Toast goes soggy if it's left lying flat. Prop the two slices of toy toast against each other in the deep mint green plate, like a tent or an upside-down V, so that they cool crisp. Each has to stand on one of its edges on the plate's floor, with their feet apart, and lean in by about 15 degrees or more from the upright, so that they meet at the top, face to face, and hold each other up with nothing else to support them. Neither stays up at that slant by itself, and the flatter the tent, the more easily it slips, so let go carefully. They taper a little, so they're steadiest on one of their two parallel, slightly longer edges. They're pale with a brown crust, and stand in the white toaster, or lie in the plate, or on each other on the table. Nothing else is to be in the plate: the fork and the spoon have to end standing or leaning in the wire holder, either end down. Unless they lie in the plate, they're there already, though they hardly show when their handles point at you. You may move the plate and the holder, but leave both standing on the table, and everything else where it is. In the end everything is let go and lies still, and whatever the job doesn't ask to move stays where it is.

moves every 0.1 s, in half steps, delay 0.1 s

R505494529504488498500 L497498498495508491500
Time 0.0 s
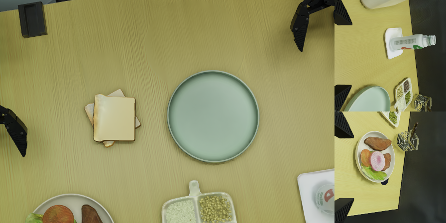C582 R420737251534557425409500458108e405731373 L584743307491559420401500511108e564725433

R509490559508474496500 L492494494488516483500
R498490554506480499500 L490502500491514485500
R498492554506480499500 L492504501491512485500
R508490567507472498500 L490500497489516481500
R499492553506480499500 L490504500493514487500e520472526
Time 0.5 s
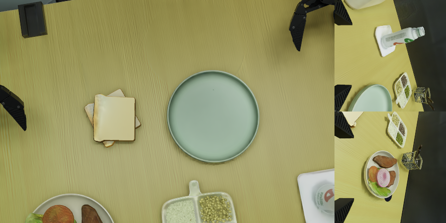C582 R423735264550559437419506441108e397728378 L583740306490552415403515521108e564721438

R500494554507480501500 L490504500491514485500e521472525
R509492566508472499500 L491502498488516480500
R503494548506480502500 L493504499493512487500
R508500542506480505500 L492504501493512487500
R523500551508472506500 L490500497488516480500
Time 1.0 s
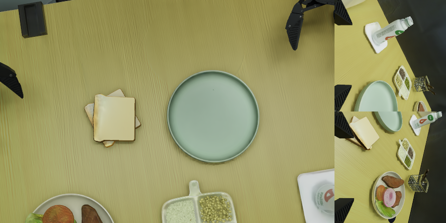C582 R425733278562563453433510426108e387723384 L581740305486545412410531530108e568716443

R528506548510472510500 L486504499488518480493
R534512540509472515500 L487504497489516481493
R545518531508472519500 L488504498489516481480
R550522524508474522500 L488502498488516483483
R554526512506476525500 L490504500490514484474
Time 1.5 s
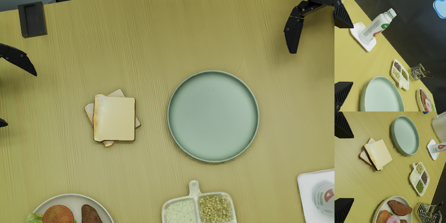C582 R435737289562575475453510412108e377714377 L577739304479537410424552539092e571714444

R559530503506476528500 L487506500490514484482
R564532497505478529500 L487504500491514485475
R563532491502478532500 L489506501491512485483
R541518494501486521500 L493502499495506491489
R540516491502486520500 L493504499495508491482
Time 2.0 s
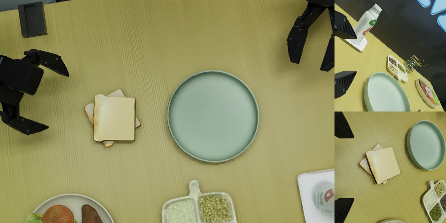C582 R447744289547588487466505406108e373706356 L575739304474533409435564541064e573713443

R553528488503482525500 L488500498493512487485
R542518490501486518500 L494502498495506491489
R537518489501484518500 L494500498493506492489
R523512493501494518500e501398409 L494500501497506495492
R537516491501494524500e525372379 L493502499496508492494
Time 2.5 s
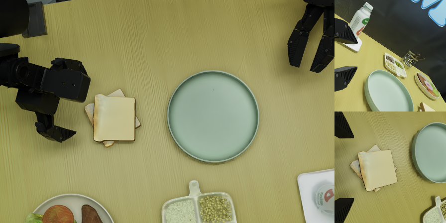C582 R457751287534594495479503402108e378699336 L572739304471531409444571542045e575713442

R523502490498498519500e520386404 L494500498495506493500
R534506489500492526500e553392392 L494502498493506492500
R540508486499488530500e579402391 L493502499493508489500
R540508478498486529500e588424409 L493502499495508491500
R522502479498492516500 L497500498497504495500
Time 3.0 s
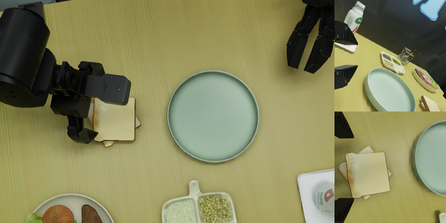C582 R466755287518598499485502401108e387682317 L571740304467529410452577542041e577712441

R516508490500494510500 L497500498497504498500
R518512497501494511500 L496500499497504498500
R521510499501494511500e542472472 L496502499497504495500
R515506494501496508500 L496500499497504495500
R512504492499496507500
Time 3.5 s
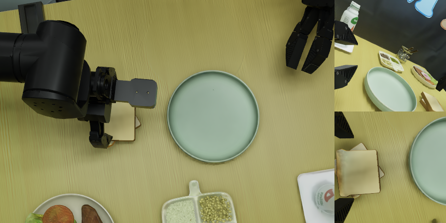C582 R471758285508600500491501400108e399675309 L570740303465527410457580541041e579712440

R512506494501496506500 L498500499498502499500
R511506499501496506500e524472486 L498500499498502496500
R511506496498496506500e525466484 L498500499
R507502491498496506500 L496498499497502498500
R504502495
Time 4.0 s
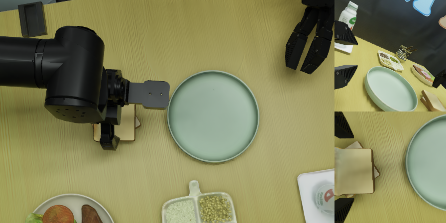C582 R474759284503600501494501400108e405670306 L569739303464526410459582540041e579712439

hold
hold
hold
R504530495500498497500
R503558492499496494500
R493550502
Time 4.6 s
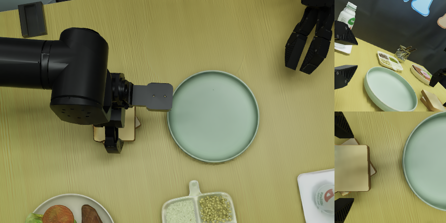C582 R475762283505600500496500400108e406670305 L569740303464526410460582540041e579712439

R491530505
R500520500e502486497
R499514502501500498477e502484497
R495502496499500502477
R497498498499500502481
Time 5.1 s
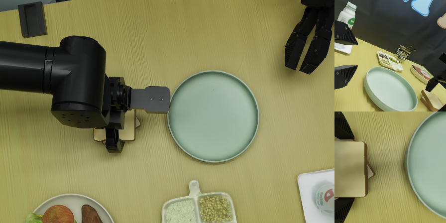C582 R475769283505600501497501400100e406670305 L569740303464526410460582540041e579712439

R500502500500500500490
R500502500500500500492
R499502502500500500492
R499502502500500500492
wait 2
R499472502
R499442502 L497500500500502500500
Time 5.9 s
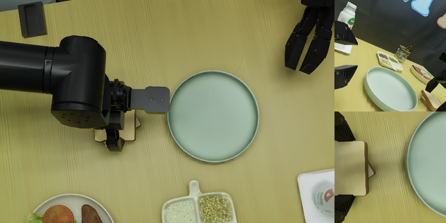C582 R474768284505600501497501400094e406670305 L569740303464526410460582540041e579712439

R506422492 L496500499
R514434498500512497490 L487496497497506495500
R521450506501524496490e512482494 L477494497493508492500
R530468514502530494490e517490495 L470492496491510493500
R528476510501534496490 L466492498491512493500
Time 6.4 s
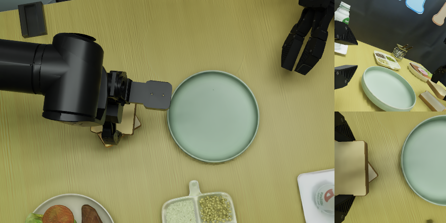C582 R476755286506600502485502401093e406665305 L566739303461525411465585539041e580713438

R530484516502536494490 L467492497490512490500
R530486516502536494490 L467492497490512490500
R525488517502536497490e498474499 L464490497490512490500
R523486513502536497490e496474499 L463490496490512490500
R521486512502536497490 L461488497489514488500
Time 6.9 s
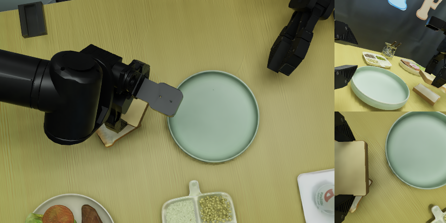C582 R484751291511599501454506411093e407663304 L557737302454521414477591535041e581714435

R524486514502536497490 L461488497489514488500
R527486514502536497490 L463490496489514488500
R531486512502534494490 L461492497487514490500
R535488507504534495490 L462492500487514490500
R538490507505536497490 L463496501489514488500
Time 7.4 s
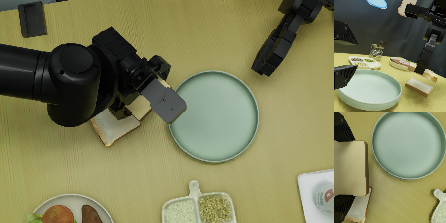C582 R491748294515599500428510432093e406662304 L548735301446518418490596527041e583715432

R544490499504536495490 L463496501488516486500
R551490494504534495490 L462494503488518486500
R559490481507530495490 L464498507487518487500
R561492469507526495490e546524493 L468502511487516487500
R550494466504522498490e539526496 L477506510490512490500
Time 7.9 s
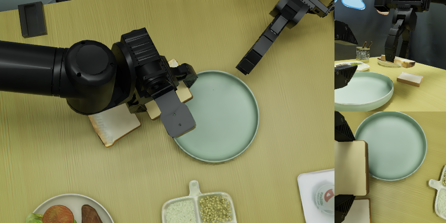C582 R502747291517598500411516457093e412665303 L539735302436516425506598517041e586716427

R544496476505518497490 L481502508492510491500
R540496478505514497490 L485504506493510492500
R532496479502512497490 L488502506495508493500
R527496483501508498490 L491502505497506495500
R521496486501506498490 L491502505497504498500
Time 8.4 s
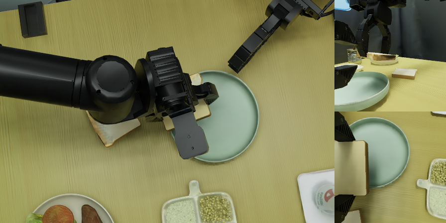C582 R511746285519598501406518470093e420669303 L535736304432517429514599510041e587716425

R517494488501506498490e516516502 L492500504497504498500
R516496490e513520503 L495500503
R516498492501504498490 L496500502497504498500
R516496492501504498490 L495500503
R515494491501506498490 L496502502500502497500
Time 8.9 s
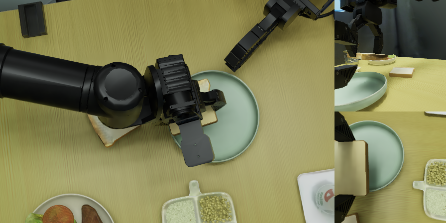C582 R515746283519598501405519475093e423671303 L533736305430517431517598507041e587716424

R512496494 L495502503
R508496496 L496500502
R504496498
R503496500
R503496500
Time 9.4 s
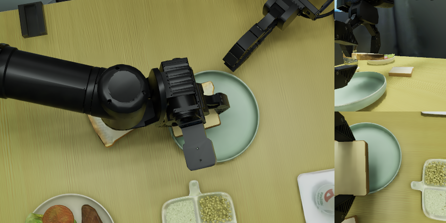C582 R516746282520598501405519477093e425671303 L533736305429517431518598507041e587716423

R503496500
R503496500
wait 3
L482506481498502499500
L465512464497502498500
L455512454495502496500
L453510453
L466506465
L479502478
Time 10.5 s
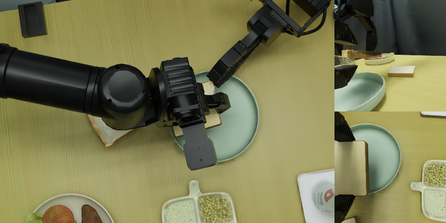C582 R516746282520598501405520477093e425671303 L524739297429518432520598505041e585721416

L493502489498502499466
Re500510503 L499500494498502499466
Re500510503 L501500498500500500474
L501500498500500500492
hold
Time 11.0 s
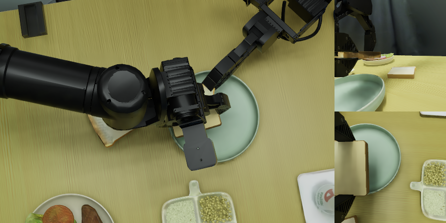C582 R516746282520598501405519477093e425672303 L522739295428517432520598504011e585722414

hold
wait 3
R500500500500500500515
R500500500500500500515
R500500500500500500512
R498500499500500500506
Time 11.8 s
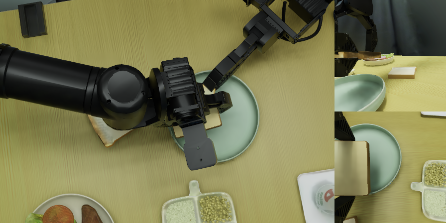C582 R516746282520598501405520477103e425672303 L522739295428517432520598504010e585722413

hold
hold
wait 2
R490472497500504500500 L502500501503498502500
R480444497 L504500498506496505500
R482440493498504499500 L504500498505496504500
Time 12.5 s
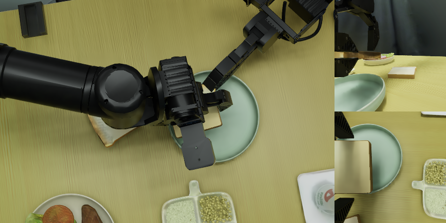C582 R515743282520598502404520478107e423672303 L522740295429518432519598505011e585722414

R466472491497520498500 L511498493514492508500
R448500492498532496500 L517498491523488516500
R434516493500536497500 L523498487526486518500
R435518494500538497500 L524502489529486518500
R438520497501538498500 L523500487531486519500
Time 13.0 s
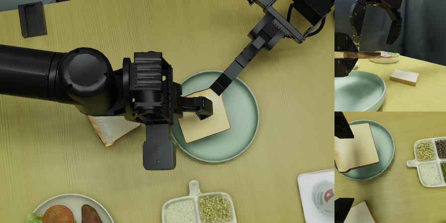C582 R503739279522597494403523504107e408672305 L527739292433522429505596526011e585722414

R442522499503538500500 L522500489531486519500
R446526503504536501500 L517498491529486521500
R448526507507536501500 L515498491528486522500
R450528509509536502500 L515496491528484522500
R454530509509536505500 L515496491528484522500
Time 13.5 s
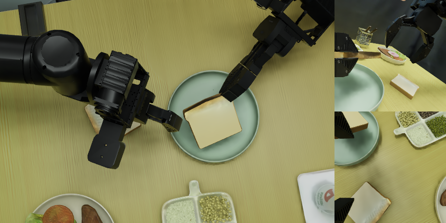C582 R490744279520598491409522535107e398676309 L532739290437529428485586548010e584723415

R457532512511536506500 L512494492528486522500
R459532516512536504500 L512494492528486522500
R459534516513536506500 L512490492527486524500
R461534517515536507500 L509490492527486524500
R478522511509520505500 L505492494514492514500
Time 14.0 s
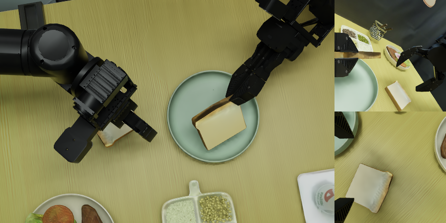C582 R480752281513599495425514565107e395680312 L535739288440536428461565565010e580725416

R483518512508516503500 L504490495511492512500
R478520511508522503500 L507494495516492515500
R477522513509522505500 L507492495516492515500
R488512508506512502500 L504494495509494507500
R491510505504510501500 L502494497507496508500
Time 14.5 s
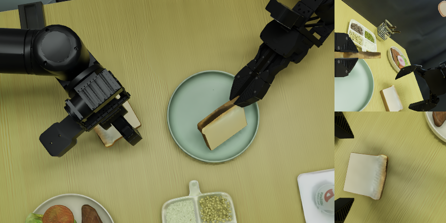C582 R474757284510600499437507578107e395683313 L536738286441539429450551570011e578726415

R489510504506512502500 L502494497508496509500
R488512506506512502500 L502496497509496507500
R489510504503510502500 L501494498507496508500
R491510505503508502500 L501494498507496508500
R491510505504508501500 L502496497508496506500
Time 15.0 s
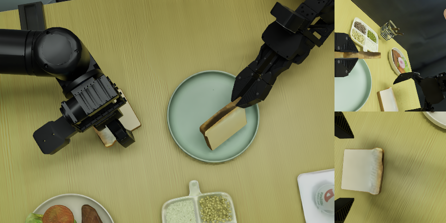C582 R472759284508600502445503584107e395684313 L537738286442541430444542571010e577727413

R492510507504510501500 L502494497505498507500
R493506502502506501500 L498494499
hold
hold
hold
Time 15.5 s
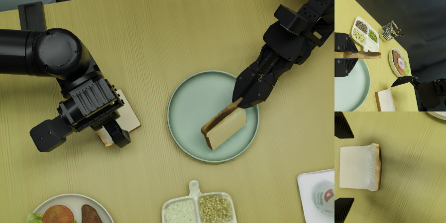C582 R471760285508600503449501586107e395685314 L537737286441541430442539571010e577727413

R503520500
R506540499502502501500
R505554504
R505554504
R502542504
R502528504
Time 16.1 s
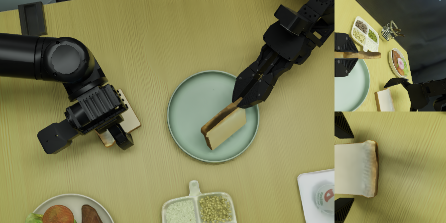C582 R472770285508600504450501586107e398689314 L537737286441541430442539572010e577727413

R502514501500500500479
R502504501500500500479
R500500500500500500482
R500502503500500500490
R500502503500500500492
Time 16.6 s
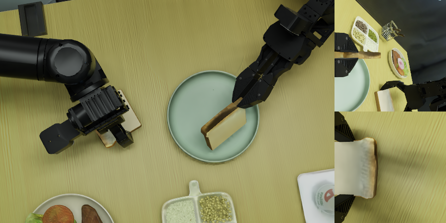C582 R472772285508600504450501586094e398690315 L537737286441541430442539572010e577727413

R500502503500500500492
R499502502500500500493
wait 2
R499472502
R500442500500498500490 L502500501
R503420492
R504444488
R510460490488488498490 L500502500
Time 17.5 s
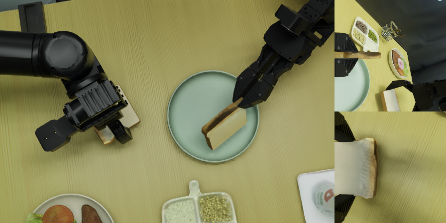C582 R472763286507600504449500586094e397686313 L537737286441541430442539571010e577727413

R515464494482478501490 L502502501
R519466495477472500490 L504502501
R521474493474470500490 L504502501
R521480493474468500490 L504502501
R522480495474468500490 L504502501
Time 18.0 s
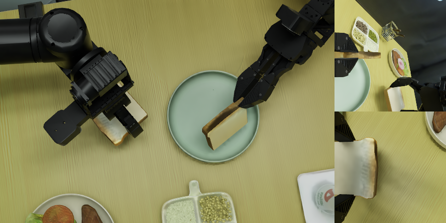C582 R476756285508599488432514572094e396682312 L538737286441540430442539571010e577727413

R521480493474470500490e496464489 L504502501
R522480495474468500490e497460490 L506502502
R519478492474468500490 L506502502
R521478493474468500490 L506502502
R519480495474470500490 L504502501
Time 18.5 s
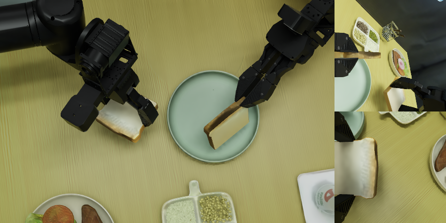C582 R482752284515594469415528545094e395676311 L539737286441540430442539571010e577727413

R522480495474470500490 L504502501
R522484497473470502490 L504502501
R525484497473470502490 L504502501
R528486500475470503490 L504502501
R530486498475470503490 L506502502
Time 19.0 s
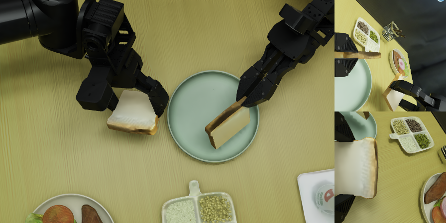C582 R488749283525585454407534513094e394674311 L539737286441540430442539571010e577727414

R534488502473470504490 L506502502
R534490502473470504490 L504502501
R539494503471472505490 L504502501
R537496501471474505490 L504502501
R542500508472472506490 L504502501
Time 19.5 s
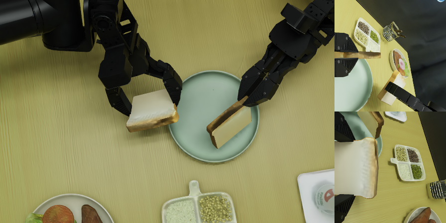C582 R498746284538572441407529477094e399673309 L540738286441540430442539571010e577727414

R543502506471474508490e529518492 L504502501
R549502506470474509490e536522493 L504502501
R549506509471476508490 L504502501
R546504506472478506490 L504502501
R538506507477482507490 L504502501
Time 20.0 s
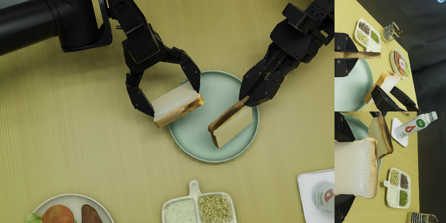C582 R509747286547559434414516452094e406677307 L541738287441540430442539571010e577727414

R530502504481486505490 L504502501
R517500501490492503490
R513500500490494503490
R518498499489492501490
R517500501490492503490
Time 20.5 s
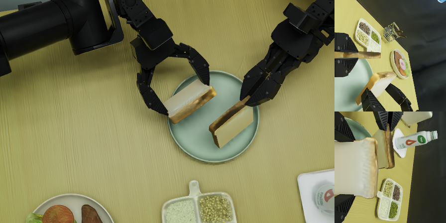C582 R515748287552552433419506442094e412678306 L541738287441540430442539571010e577727414

R514498498490494503490
R516496500490494503490e504510501 L503500500
R514498498492494501490e503510502
R514496498492494501490
R508496496494496501490
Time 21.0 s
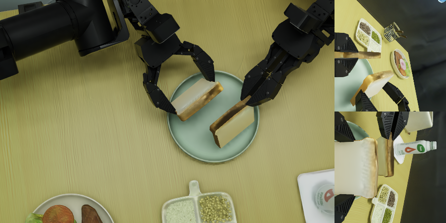C582 R518749288556548432423500436094e414680306 L542738287441541430442539572010e578727414

R505496497
R502494494
R502494494
R502494494
R502494494
R502494497
R501496498
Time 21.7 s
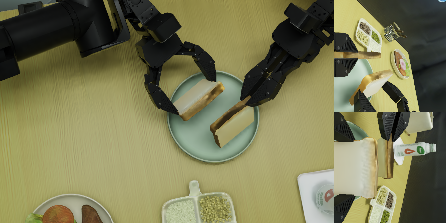C582 R519749288556548432424499435094e415680306 L542738287441541430442539572010e578727414

hold
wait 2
R507518491498500499490 L495518506
R511534483497500498490 L491534511500498500500
R508538486497500498490 L490538513
R506534492 L488532511
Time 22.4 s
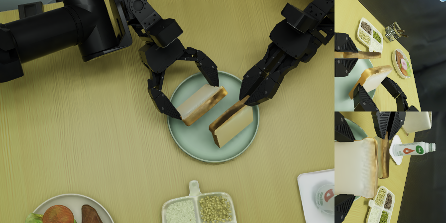C582 R521752285557544431424499436094e416683306 L541742288442540430442539571011e576727416

R507530495 L493526509
R505526494498498499490 L493526509
R502518497e497520508 L495518506
R500520500 L495516503
R500518500 L496516502
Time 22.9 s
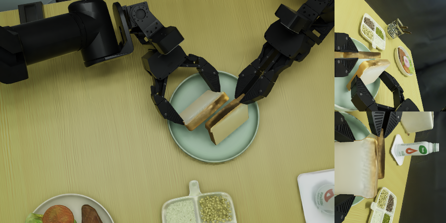C582 R522757284558543431424498435094e418687308 L540746289442540430442539571010e575727418

R500516500 L495516503
R502514501 L496516505
R502516501 L498516503
R500514503 L498516503
R500510503 L496510502
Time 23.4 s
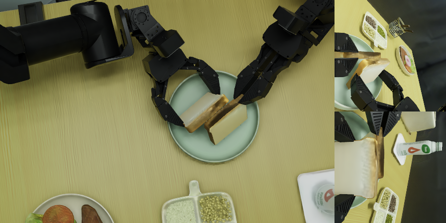C582 R522759283558543431424499435094e418689309 L540749289442540429442539571010e575727418

R498508503 L496508502
R498508503 L498508503
R498508503 L498508503
R498508503 L498508503
R498508503 L498508503
R498508503 L498508503
R498508503 L499506502
R498508503 L499506502
R498508503 L499506502
R498508503 L500506503
R498508503 L500506503
R498506503 L499506502
R498506503 L499506502
R498508503 L500502503
R498508503
R498508503 L500502503
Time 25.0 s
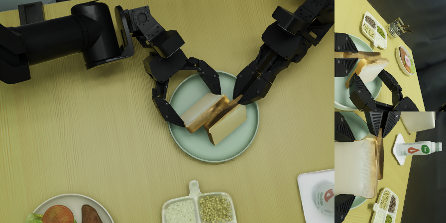C582 R523760283558543431424499435094e418689309 L539749289442540429441539571010e574727418

R498506503
R498506503
R498508503 L499502502
R498508503 L500500500
R498506503
R498506503
R498508503
R498508503
R498506503
R496506505
R496506505
R498506503
R498508503
R498508503
R498506503
R498506503
R496506502
R496506502502500501514
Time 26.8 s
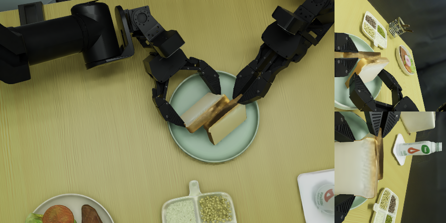C582 R523760283559543431424499435094e418690309 L539749290442540430441539571010e574727418

R498506503502500501514
R498506503502500501512
R500500500500500500506
hold
hold
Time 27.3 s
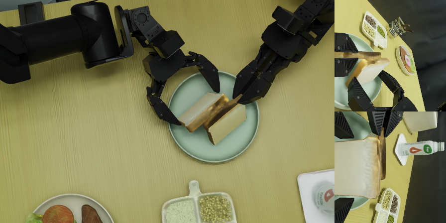C582 R522761283558544431424499435107e418690309 L539749290442540430441539571010e574727418

hold
hold
L500500500500500500507
L500500500500500500507
L501498498500500500505
L498496499
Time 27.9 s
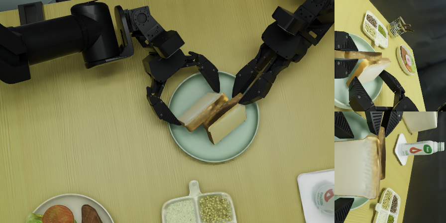C582 R522761283558544431424499435107e418690309 L539750290442541430441538571015e574727418

L498494499
L500494497
L500496497
L500496497497500500512
L500498500500500500512
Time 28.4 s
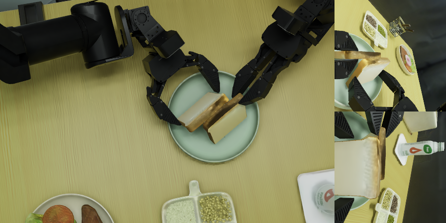C582 R522761283558544431424499435107e418690309 L539749290442541430441539571017e574727418

L500500500500500500509
hold
hold
hold
hold
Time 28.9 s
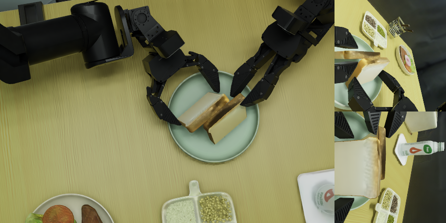C582 R522761283558544431424499435107e417689309 L539749290442541430442539571027e575727419

R483486522 L518488522
R465474541 L535476543
R458462553 L546462552501498498522
R459452552 L544454551501498498522
R461436548e451480504 L543438549498500499539
R463428547e445480508 L542430546500500497528
